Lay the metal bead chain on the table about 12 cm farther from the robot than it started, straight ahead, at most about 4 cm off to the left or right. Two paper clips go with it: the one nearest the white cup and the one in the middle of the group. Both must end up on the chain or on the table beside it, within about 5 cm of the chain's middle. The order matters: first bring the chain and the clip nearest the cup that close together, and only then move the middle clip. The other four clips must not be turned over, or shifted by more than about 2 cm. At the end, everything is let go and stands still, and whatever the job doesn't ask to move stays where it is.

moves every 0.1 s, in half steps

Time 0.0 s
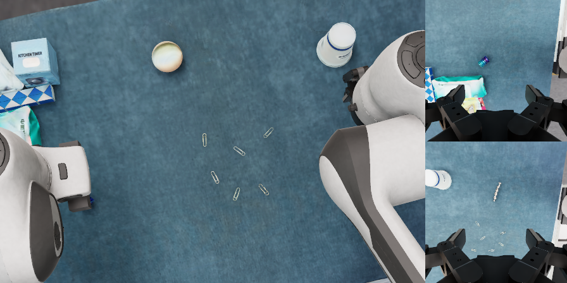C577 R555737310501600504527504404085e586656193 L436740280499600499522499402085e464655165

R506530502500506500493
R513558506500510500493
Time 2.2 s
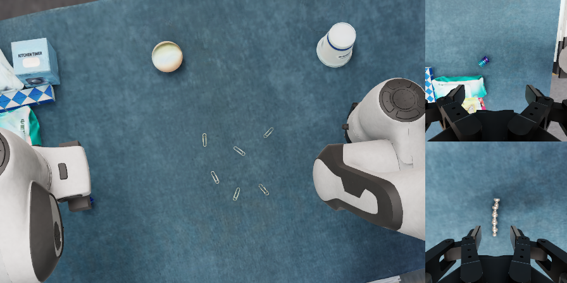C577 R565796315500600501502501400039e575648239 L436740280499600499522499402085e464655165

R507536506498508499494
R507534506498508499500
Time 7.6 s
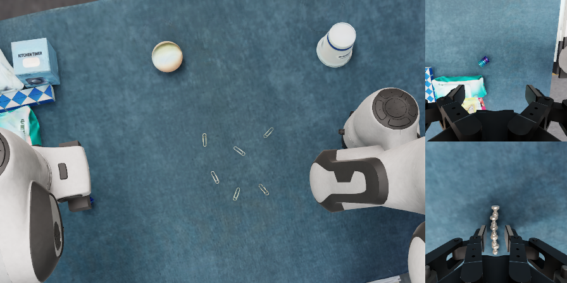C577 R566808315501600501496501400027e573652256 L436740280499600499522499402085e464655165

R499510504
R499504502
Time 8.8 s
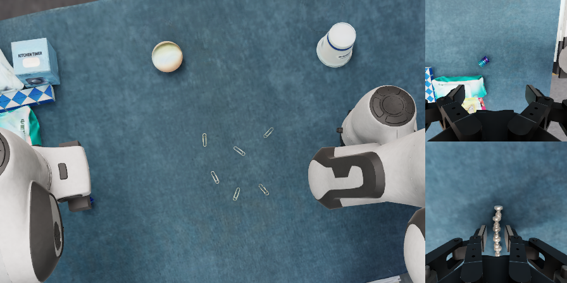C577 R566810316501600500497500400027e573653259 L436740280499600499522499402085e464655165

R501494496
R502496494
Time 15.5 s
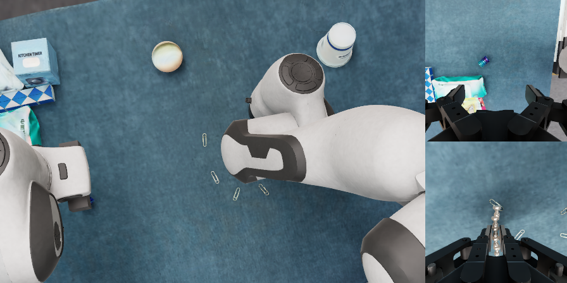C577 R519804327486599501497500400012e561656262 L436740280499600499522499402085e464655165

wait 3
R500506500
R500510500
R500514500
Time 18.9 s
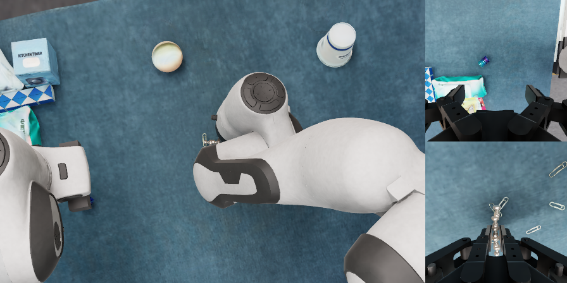C577 R503805319485599500497500400012e556657261 L436740280499600499522499402085e464655165

R503494482
R508494486
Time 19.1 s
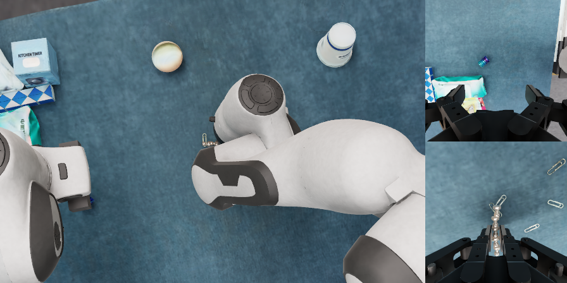C577 R502805318485599500497500400012e556657261 L436740280499600499522499402085e464655165

R511494489
R511494491
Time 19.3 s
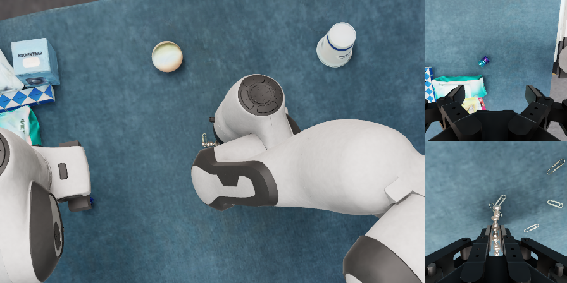C577 R502805318485599500497500400012e556657261 L436740280499600499522499402085e464655165

R511494491
R510494492
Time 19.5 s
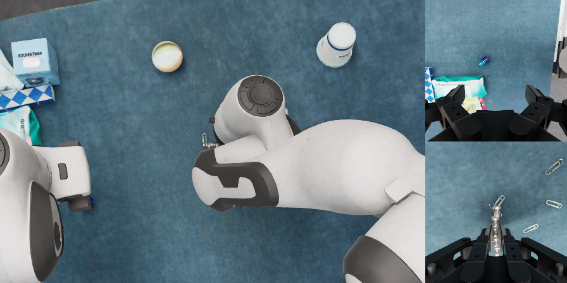C577 R502805318485599500496499400012e556657261 L436740280499600499522499402085e464655165

R510492494
R507490496
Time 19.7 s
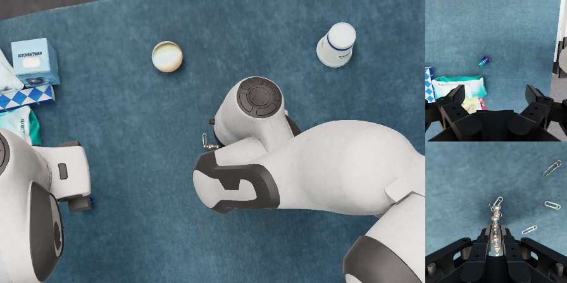C577 R503805317486599500496499400012e556657261 L436740280499600499522499402085e464655165

R506490500
R506490502
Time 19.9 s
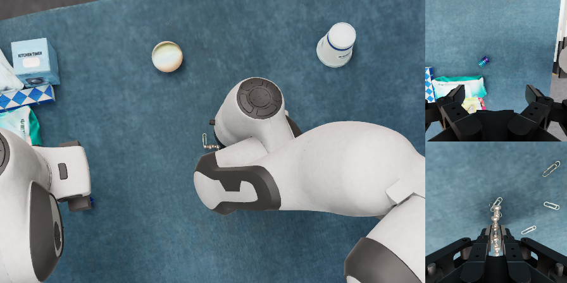C577 R503805317486599500496500400012e556656261 L436740280499600499522499402085e464655165

R504492501
R504496501
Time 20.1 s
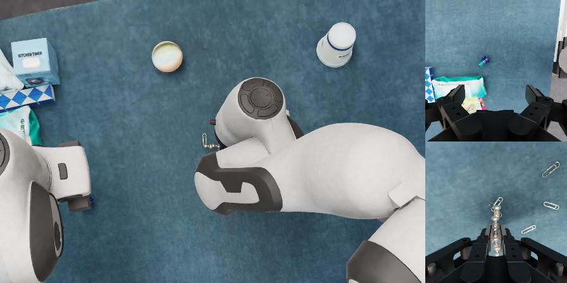C577 R503804317486599501496500400012e556656260 L436740280499600499522499402085e464655165

hold
hold
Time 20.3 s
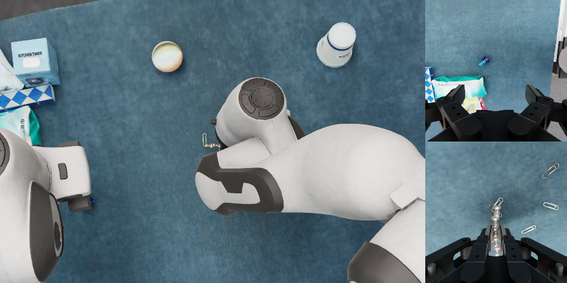C577 R503804317486599501496501400012e557656260 L436740280499600499522499402085e464655165

hold
hold
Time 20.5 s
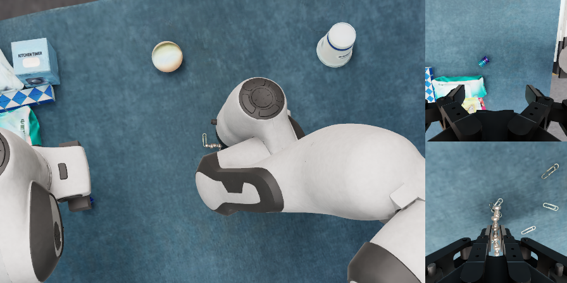C577 R504804317486599501496500400012e557656260 L436740280499600499522499402085e464655165

hold
hold
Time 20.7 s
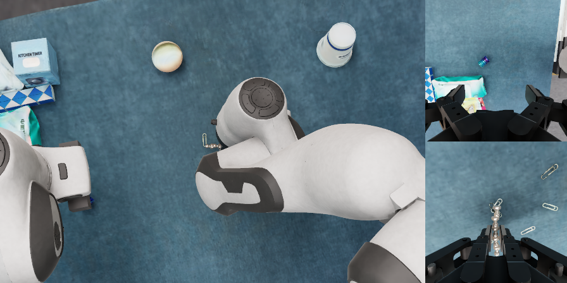C577 R504804317486599500496500400012e557656260 L436740280499600499522499402085e464655165

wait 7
R498506501
R498512501
R498516501
R498520501
R498522501
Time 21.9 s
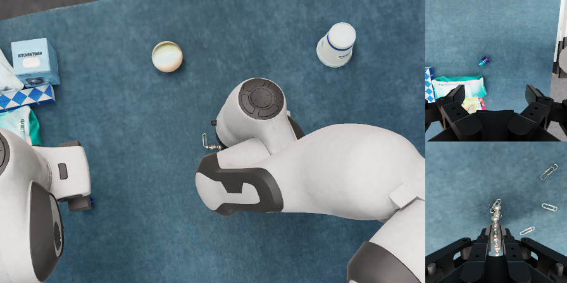C577 R504804316487599500496500400012e556656260 L436740280499600499522499402085e464655165

R497522503
R497522505
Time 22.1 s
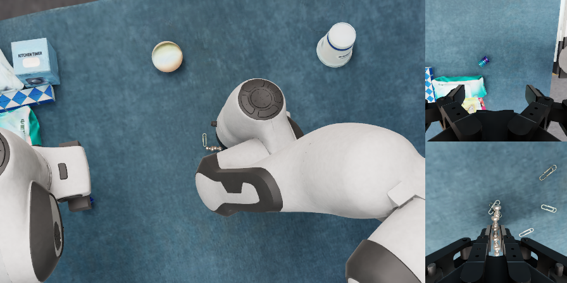C577 R504805316487599499496499400012e556656260 L436740280499600499522499402085e464655165

R496520507
R495516509
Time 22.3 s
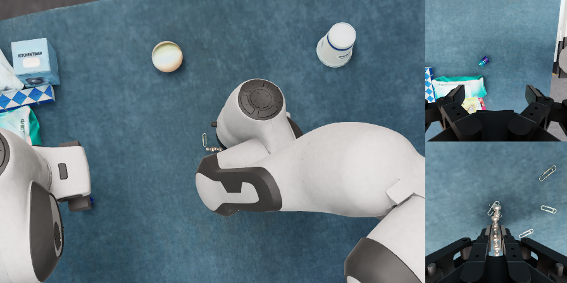C577 R504806316487599499496498400012e556656261 L436740280499600499522499402085e464655165

R495514511
R493512511
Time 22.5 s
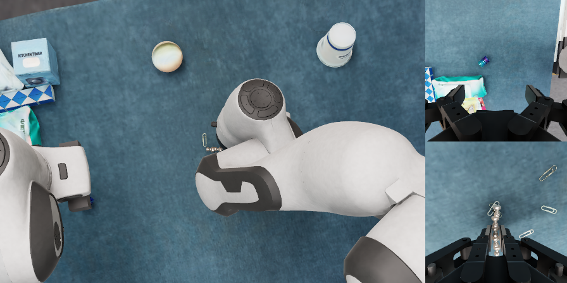C577 R504806316487599499496498400012e556656261 L436740280499600499522499402085e464655165

R493512511
R494512509
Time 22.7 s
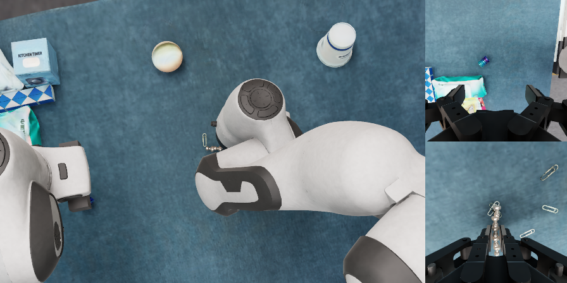C577 R504806316487599500496499400012e556657261 L436740280499600499522499402085e464655165

R496512507
R497510505
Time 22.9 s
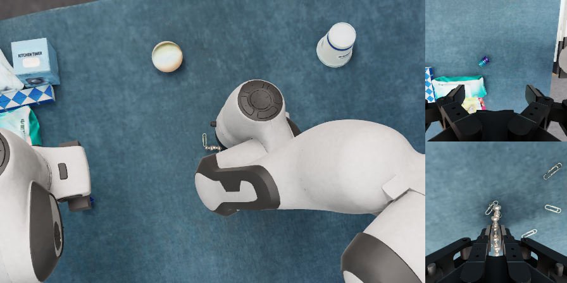C577 R504807317487599500496500400012e555657262 L436740280499600499522499402085e464655165

R499506504
R507486506
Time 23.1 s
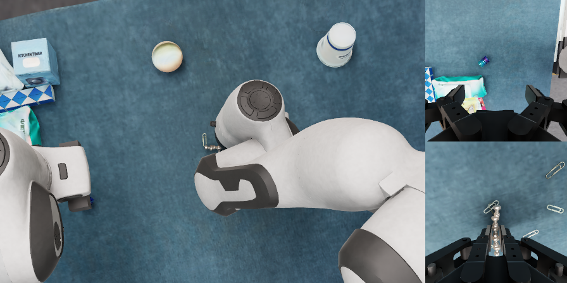C577 R503808317486599500496500400012e555658263 L436740280499600499522499402085e464655165

R516468509
R542454520501500498490
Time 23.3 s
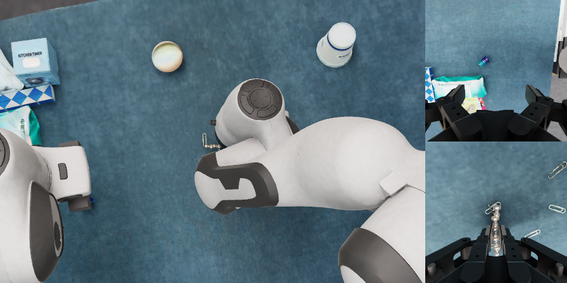C577 R504807318486599501496500400012e555658263 L436740280499600499522499402085e464655165

R565444526501500496490
R576442525
